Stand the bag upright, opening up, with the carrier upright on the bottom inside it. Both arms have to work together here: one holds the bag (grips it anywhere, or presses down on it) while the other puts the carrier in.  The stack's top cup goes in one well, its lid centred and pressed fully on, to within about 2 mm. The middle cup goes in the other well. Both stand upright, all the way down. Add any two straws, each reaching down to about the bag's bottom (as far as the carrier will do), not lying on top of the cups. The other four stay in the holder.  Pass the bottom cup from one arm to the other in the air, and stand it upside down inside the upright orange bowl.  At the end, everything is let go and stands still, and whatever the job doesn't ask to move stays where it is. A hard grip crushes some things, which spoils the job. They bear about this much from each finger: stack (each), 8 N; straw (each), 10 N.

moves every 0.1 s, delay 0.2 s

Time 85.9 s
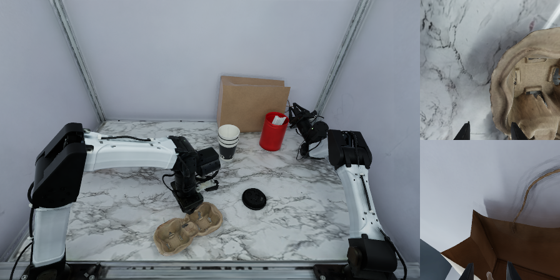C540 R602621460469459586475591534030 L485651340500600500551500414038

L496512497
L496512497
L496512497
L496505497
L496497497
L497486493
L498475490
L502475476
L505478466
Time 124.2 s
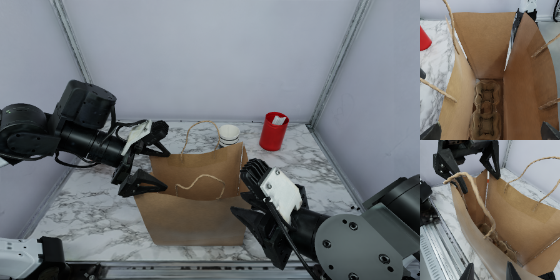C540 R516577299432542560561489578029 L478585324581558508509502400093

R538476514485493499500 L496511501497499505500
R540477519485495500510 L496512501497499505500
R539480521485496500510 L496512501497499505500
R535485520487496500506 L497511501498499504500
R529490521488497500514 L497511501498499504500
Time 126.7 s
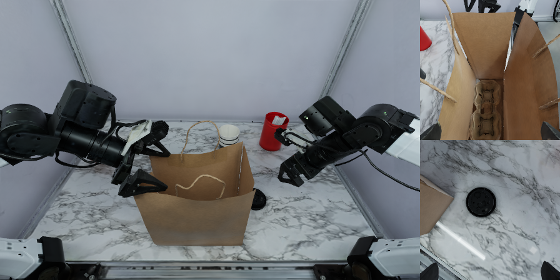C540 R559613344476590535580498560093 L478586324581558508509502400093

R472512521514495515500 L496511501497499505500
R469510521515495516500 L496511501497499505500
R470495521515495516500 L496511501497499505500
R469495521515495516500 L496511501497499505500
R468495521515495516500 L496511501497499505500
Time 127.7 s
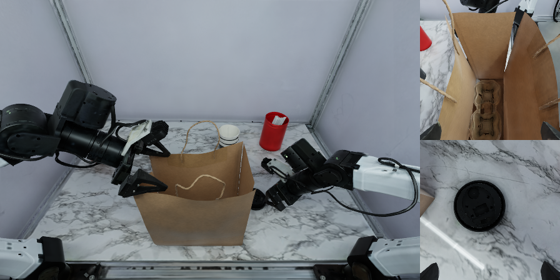C540 R556642346473589537578498562093 L478586324581558508509502400093

R474484516511496513500 L496511501497499504500
R475483515511496512500 L496511501497499505500
R475483515510496512500 L497511501497499505500
R475483514510495512500 L497511501497499505500
R476484514509496512500 L496511501497499505500
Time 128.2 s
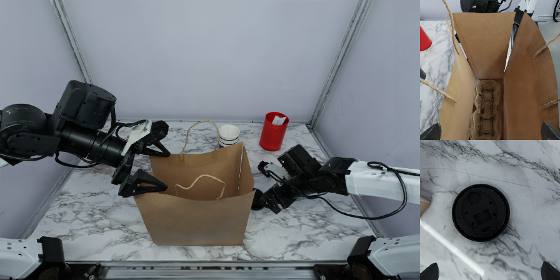C540 R554646348472588538578498563093 L478586324581558508509502400093

R477481514509496512500 L496511501497499504500
R477478514509496512500 L496511501497499505500
R477476513509496511500 L496511501497499505500
R478476513509496511500 L497511501497499505500
R479477512509496511500 L496511501497499505500
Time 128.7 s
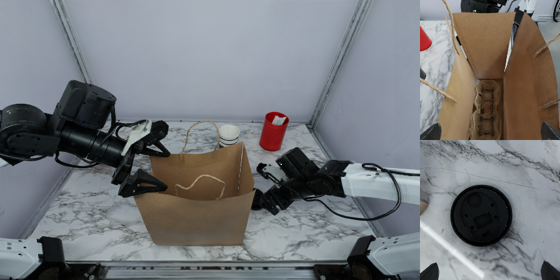C540 R554647348471588539578498563093 L478586324581558508509502400093

R479476512509496511500 L496511501497499505500
R480477511508496510500 L496511501497499505500
R484479509507497509500 L496511501497499505500
R488482508506498507500 L496511501497499505500
R492486507505499505500 L496511501497499504500
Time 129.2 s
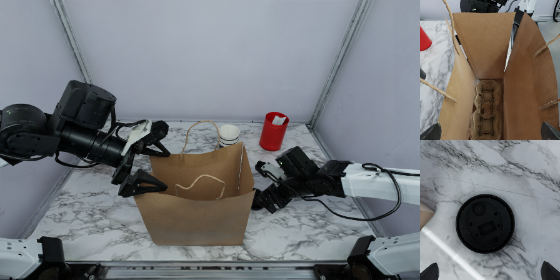C540 R550645349466585541577500564093 L478586324581558508509502400093

R495492505503499502500 L496511501497499505500
R497496503 L497511501497499505500
R499497502 L497511501497499504500
L496511501497499504500
L496511501497499505500
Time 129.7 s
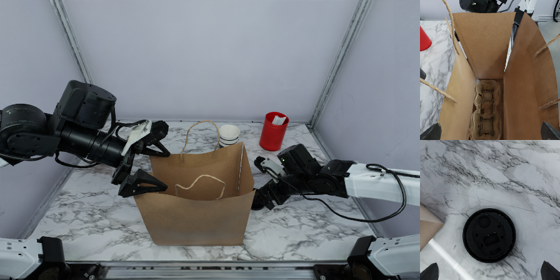C540 R548642351461581544576501565093 L478586324581558508509502400093

R502503499 L496511501497499505500
R502503499 L497511501497499505500
R502503499 L496511501497499505500
R502503499 L496511501497499505500
R502503499 L496511501497499504500
R502503499 L496511501497499505500
R502503499 L496511501497499505500
R501502499 L496511501497499505500
L496511501497499505500
L496511501497499505500
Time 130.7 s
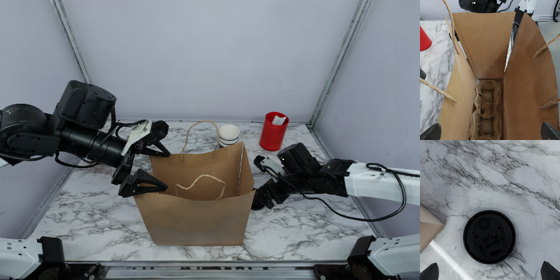C540 R548642351461581544576501565093 L478586324581558508509502400093

L496511501497499505500
L496511501497499505500
L496511501497499505500
R497507503500500501492 L496511501497499504500
R495513505500500500492 L496511501497499504500
R492523509500500501495 L496511501497499505500
R491526511 L497511501497499505500
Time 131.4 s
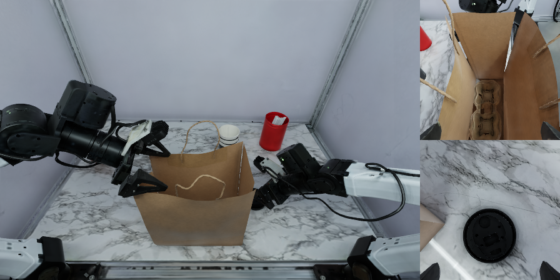C540 R548643351462582543576500566086 L478586324581558508509502400093

R491527511 L497511501497499505500
R494521507 L496511501497499504500
R495517506502500502500 L496511501497499505500
R497514505502500502500 L496511501497499505500
R498515504 L497511501497499505500
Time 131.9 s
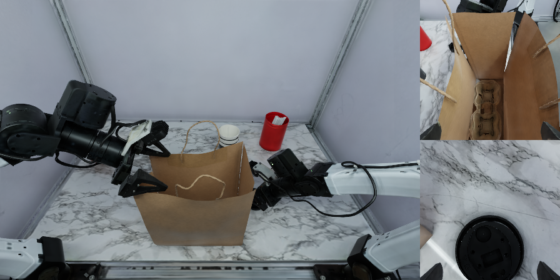C540 R545651355463582542576500566086 L478586324581558508509502400093

R500516501 L496511501497499505500
R500515501 L496511501497499504500
R501513500 L496511501497499505500
R501514500 L496511501497499504500
R502514499 L497511501497499505500
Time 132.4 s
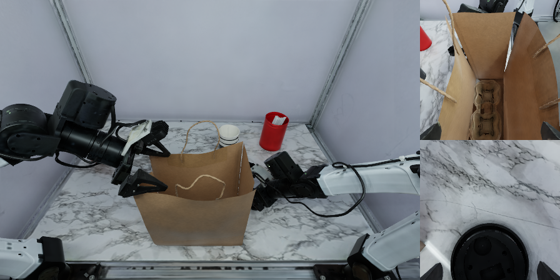C540 R543655357462582543575500566086 L478586324581558508509502400093

R502511499 L496511501497499505500
R503508498 L497511501497499505500
R503506498 L496511501497499504500
R503506497 L496511501497499504500
R504506497 L496511501497499504500
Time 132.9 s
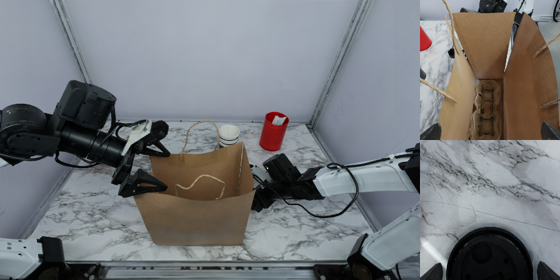C540 R543657357462581544575500566086 L478586324581558508509502400093

R504507496 L497511501497499505500
R504506497 L497511501497499505500
R502503499 L497511501497499504500
L496511501497499504500
L496511501497499505500
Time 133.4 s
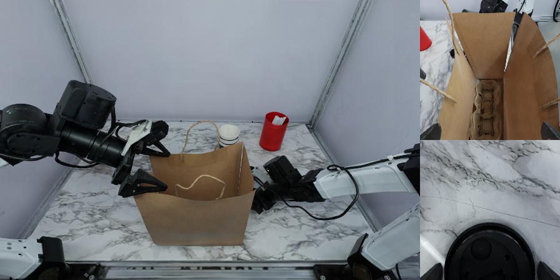C540 R544659356462582543575500566086 L478586324581558508509502400093

L496511501497499505500
L497511501497499505500
L496511501497499504500
L496511501497499504500
R500501499500500500495 L496511501497499504500
R500501499500500500495 L497511501497499505500
R501500499500500500492 L497511501497499505500
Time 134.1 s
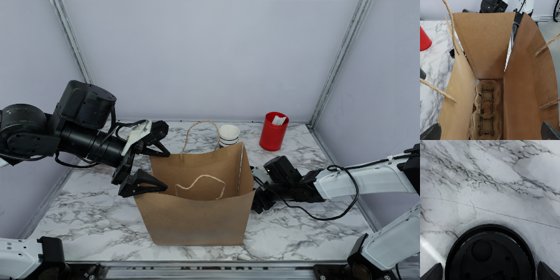C540 R543658356461581544575501566084 L478586324581558508509502400093

R500499500500501500492 L496511501497499505500
R500499501500501500492 L496511501497499505500
R500499500500500500492 L496511501497499505500
R500499501500501500492 L496511501497499505500
R500499501500501500492 L496511501497499505500
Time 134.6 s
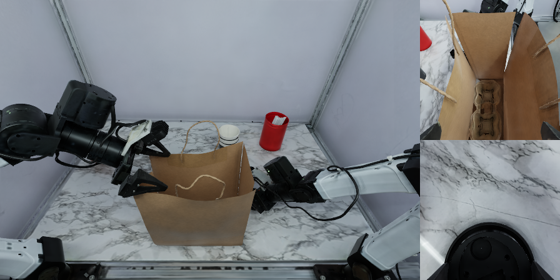C540 R544659356461581543575501566072 L478586324581558508509502400093

R500499501500501500495 L496511501497499504500
R500499501500501500495 L496511501497499505500
R500499501500501500506 L496511501497499505500
L497511501497499505500
L496511501497499505500
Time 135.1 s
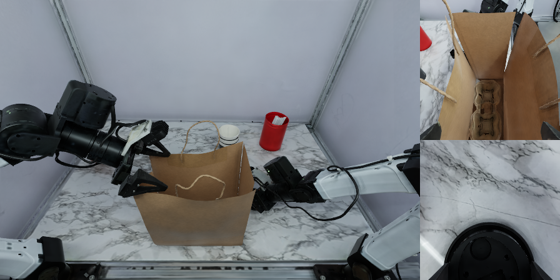C540 R544659356461581543575501566071 L478586324581558508509502400094

L496510501497499504500
L496511501497499504500
L496511501497499505500
L497511501497499505500
L497511501497499505500
R500490500 L496511501497499505500
R500480500 L496511501497499504500
R499460502 L496511501497499504500
R498442504 L496511501497499505500
R496431511 L497511501497499505500
R498432513 L497511501497499505500
R500441516498499497500 L496511501497499504500
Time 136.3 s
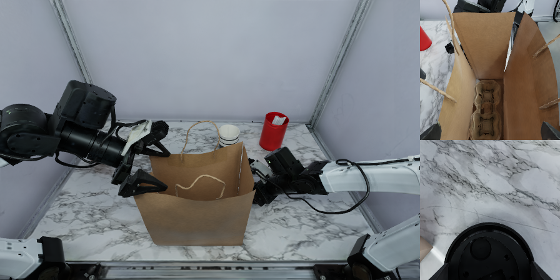C540 R541644359460580545576501565071 L478586324581558508509502400094

R502446519497499496500 L496511501497499504500
R499457526496500495500 L496511501497499505500
R495467532495500495500 L497511501497499505500
R494483536495501495500 L497511501497499505500
R494493537496502496500 L496511501497499505500
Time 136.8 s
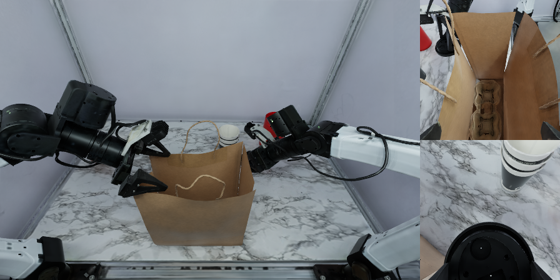C540 R538618371460578548578501562071 L478586324581558508509502400094

R494497535497502497500 L496511501497499505500
R492497536498502497500 L496511501497499505500
R492496536499502498500 L496511501497499504500
R493496533500503499500 L496511501497499505500
R496498527 L496511501497499505500
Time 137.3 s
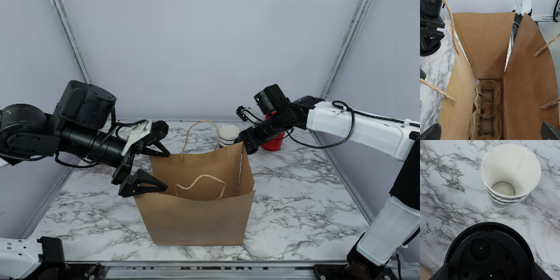C540 R533616386465581547581501558071 L478586324581558508509502400094

R498499521500502499500 L497511501497499505500
R499498519 L496511501497499505500
R500498516500502499500 L496511501497499504500
R500498514 L496511501497499504500
R500498513500502500500 L496511501497499505500
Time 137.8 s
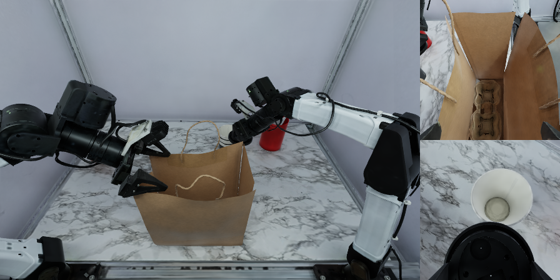C540 R530615394466581547583501556071 L478586324581558508509502400094

R501499512 L497511501497499505500
R502499513501503500500 L497511501497499505500
R502499513 L496511501497499505500
R502499510 L496511501497499504500
R503498508 L496511501497499505500
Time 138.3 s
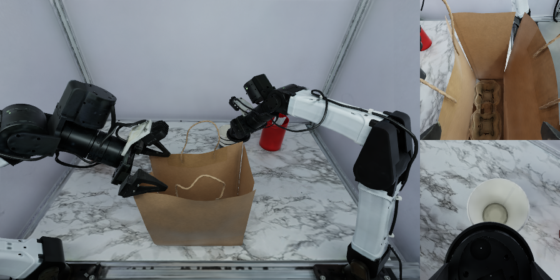C540 R529615398467581547583502555071 L478586324581558508509502400094

R505499506 L496511501497499505500
R505498506 L497511501497499505500
R504498506 L496511501497499504500
R504498506 L496511501497499505500
R504499505 L496511501497499505500
R503500503 L497511501497499505500
R501500502 L496511501497499504500
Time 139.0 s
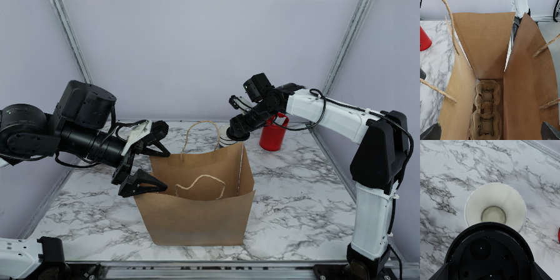C540 R529615399467581548584501554071 L478586324581558508509502400094

L496511501497499504500
L496511501497499505500
L497511501497499505500
L497511501497499505500
L496511501497499505500
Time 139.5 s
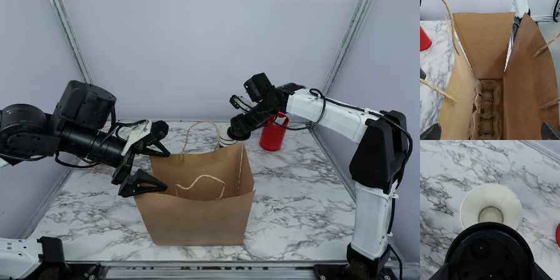C540 R530615400468581549584501554071 L478586324581558508509502400094

R497500504 L496511501497499504500
R494501509 L496511501497499504500
R489504517 L496511501497499505500
R488508520 L497511501497499505500
R490509518 L497511501497499504500
R493509514 L496511501497499504500
R496506510 L496511501497499505500
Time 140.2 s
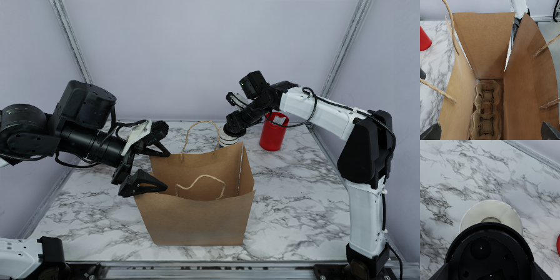C540 R525616406467580550584501554071 L478586324581558508509502400094

R496504509 L496511501497499505500
R497504508 L497511501497499505500
R497505507 L496511501497499504500
R499505504 L496511501497499504500
R499506503 L496511501497499505500
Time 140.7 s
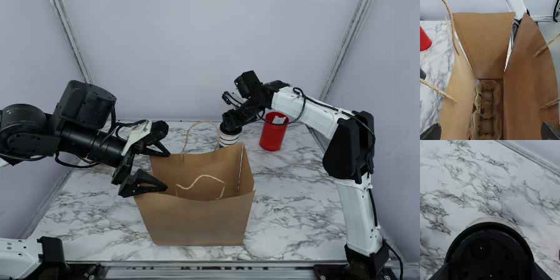C540 R523617411468580550584501554071 L478586324581558508509502400094

R499507503 L497511501497499505500
R498506504 L497511501497499504500
R499506503 L496511501497499504500
R500504501 L496511501497499505500
R501502500 L496511501497499505500
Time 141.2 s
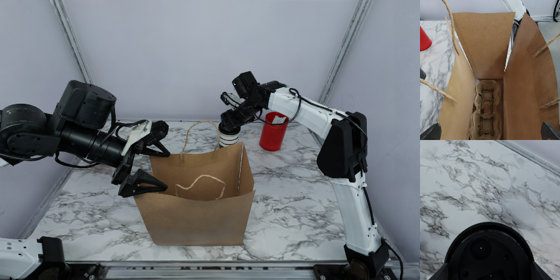C540 R522619413468581549584501553071 L478586324581558508509502400094

L497511501497499505500
L496511501497499504500
L496511501497499504500
L496511501497499505500
L497511501497499505500
L497511501497499505500
L496511501497499504500
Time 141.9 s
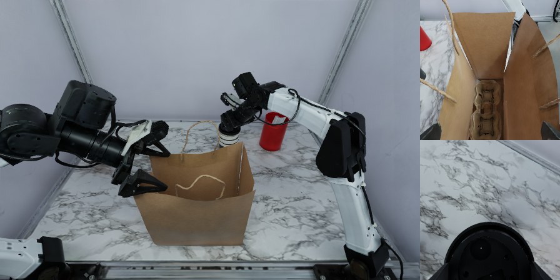C540 R523619413468581549585501553071 L478586324581558508509502400094

L496510501497499504500
R499501499 L496511501497499505500
R499504499 L497511501497499505500
R499508498 L497511501497499504500
R500512498 L496511501497499504500
R500516497 L496510501498499504500
R500515497 L496511501497499505500
R501513495 L496511501497499505500
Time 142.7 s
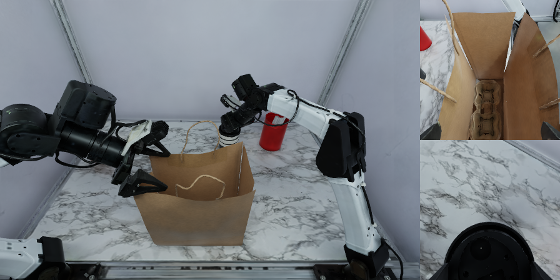C540 R522623413468581548584501554071 L478586324581558508509502400094

R502512494 L496511501497499505500
R502516493 L496511501497499504500
R502518493 L496510501497499504500
R503519493497500498500 L496511501497499505500
R503521493497500498500 L497511501497499505500
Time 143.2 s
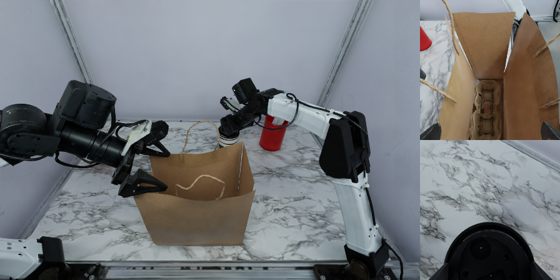C540 R522624413466579551584501554071 L478586324581558508509502400094

R503522493496500497500 L497511501497499504500
R503523492496500497500 L496511501497499505500
R504523491495500497500 L496511501497499505500
R504525491495500497500 L496510501497499504500
R504526490495500496500 L496511501497499505500
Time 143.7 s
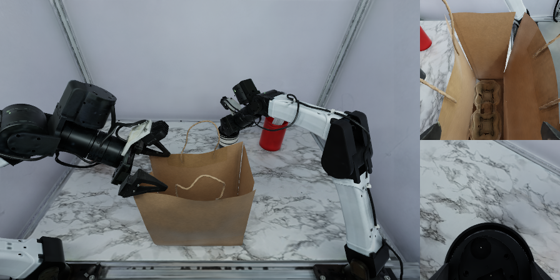C540 R522624414465578552584501554071 L478586324581558508509502400094

R505528490494500496500 L496511501497499505500
R500500500500500500500 L497511501497499505500
R500500500 L496511501497499505500
L496511501497499504500
L496510501497499504500
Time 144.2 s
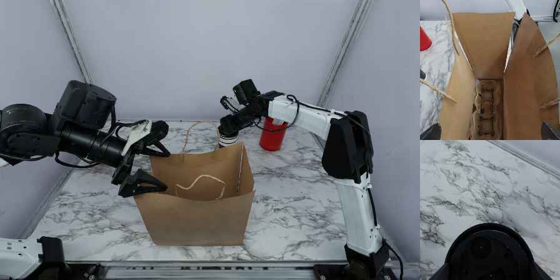C540 R521624414465577553584501554071 L478586324581558508509502400094

L496511501497499505500
L497511501497499505500
L497511501497499504500
L496510501498499504500
L496511501497499505500
L496511501497499505500
L496511501497499504500
L496511501497499504500
R500498500501500501500 L496511501497499505500
R500495500 L497511501497499505500
R500491499503500502500 L497511501497499505500
R501485499505500503500 L496511501497499505500
R504485494505500503500 L496511501497499504500
R508484487505500503500 L496511501497499504500
R512484482504500502500 L496511501497499505500
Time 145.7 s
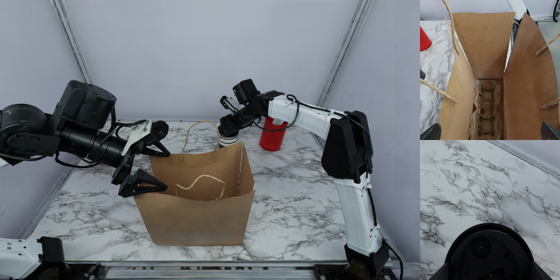C540 R521623414465577554584501554071 L478586324581558508509502400094

R514483479504500502500 L497511501497499505500
R514483478503500502500 L497511501497499505500
R515482478504500502500 L496511501497499505500
R514482478504500502500 L496511501497499504500
R514482478504500503500 L496511501497499504500
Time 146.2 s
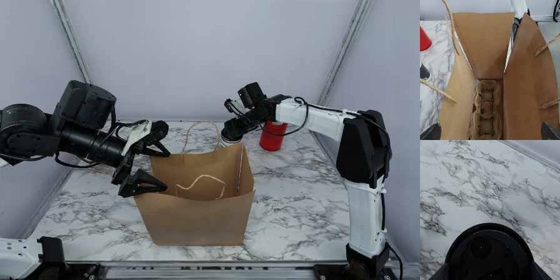C540 R526624407465577553584501554071 L478586324581558508509502400094

R512478482505500503500 L496511501497499505500
R510474485505500503500 L497511501497499505500
R505465492505500503500 L497511501497499505500
R503459497505500503500 L496511501497499505500
R501456498504500502500 L496510501497499504500
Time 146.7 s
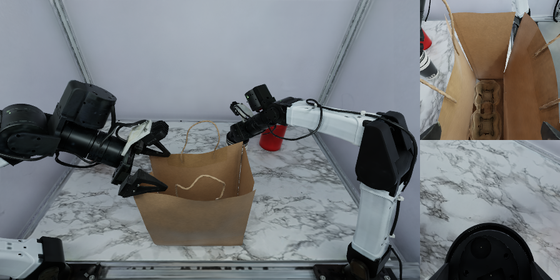C540 R530621401465577554584501554071 L478586324581558508509502400094

R500450500504500503500 L496511501497499504500
R502448497503500502500 L496511501497499505500
R505451493 L497511501497499505500
R506461491 L497510501497499504500
R507472490 L496510501497499504500
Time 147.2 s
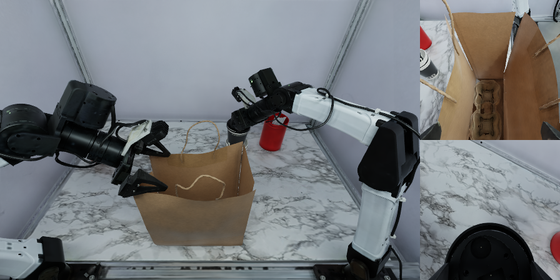C540 R529604402462573557584501554071 L478586324581558508509502400094

R506489492 L496511501497499505500
R504500494497500498500 L496511501498499505500
R503503496 L497511501497499505500
R502501498 L496511501497499504500
R501497499 L496510501497499504500
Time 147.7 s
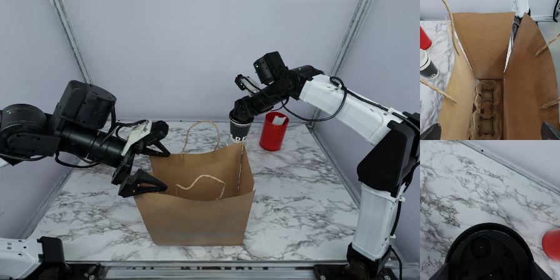C540 R531597400463574556584501554071 L478586324581558508509502400094

R501496500 L496511501497499505500
R501496500 L497511501497499505500
R500496500 L497510501497499504500
R500496500 L496510501497499504500
R500496500 L496511501497499505500
R500496500 L496511501498499505500
R500496500 L497511501497499504500
R500496500 L496511501497499504500
R500497500 L496511501497499505500
R500497500 L496511501497499505500
R500497500 L496510501497499504500
R500497500 L496511501497499505500
R500497500 L496511501497499505500
R500497500 L497511501497499504500
R500497500 L496511501497499504500
R500497500 L496510501497499504500
R500497500 L496511501497499505500
R500498499 L497511501497499505500
R500498499 L497511501497499505500
R500498499 L496511501497499504500
L496511501497499505500
L496511501497499505500
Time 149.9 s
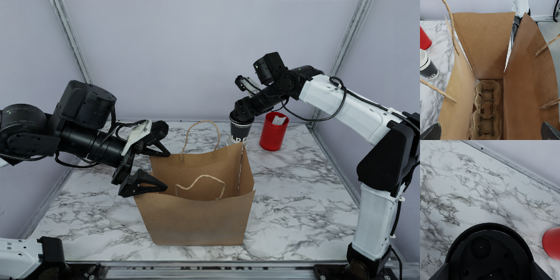C540 R531597400463574556584501554071 L478586324581558508509502400094

R500502500 L496511501497499505500
R500502500 L496511501497499504500
R503494492500498500500 L496511501497499504500
R505486483500496501500 L496511501497499505500
R511472467501491501500 L497511501497499505500
R516462453501487501500 L497511501497499505500
R519458443500484501500 L496511501497499505500
R519461440498483500500 L496510501497499504500
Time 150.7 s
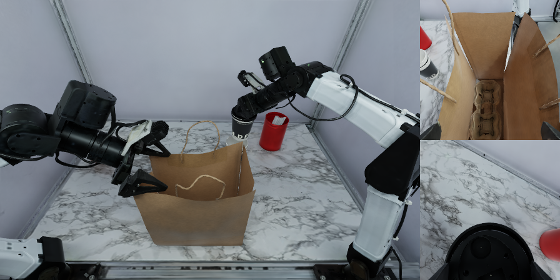C540 R533588394458570558581500558071 L478586324581558508509502400094

R516468440497482499500 L496511501497499504500
R512473442496481499500 L496511501497499505500
R509475442496479500500 L497511501497499505500
R508475441496478501500 L497511501497499505500
R505478443497478501500 L496510501497499504500
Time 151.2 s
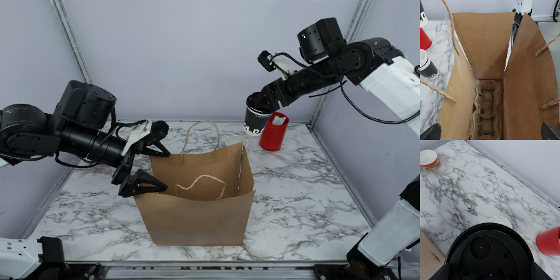C540 R540568374446566552569499573071 L478586324581558508509502400094

R502482445497478501500 L496510501497499504500
R500492458496483500500 L496511501497499505500
R497495459495482501500 L497511501497499505500
R496496458495481502500 L497511501497499505500
R495498466495483501500 L496511501497499504500
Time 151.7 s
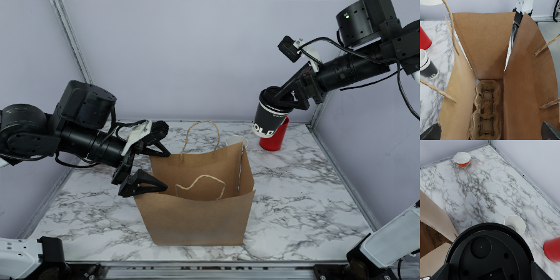C540 R543558357434562542553498585071 L478586324581558508509502400094

R495494461497481503500 L496510501497499504500
R494491456498479504500 L496511501497499505500
R494496464497483503500 L497511501497499505500
R491495461497481503500 L496511501497499505500
R487494460497480503500 L496511501497499504500
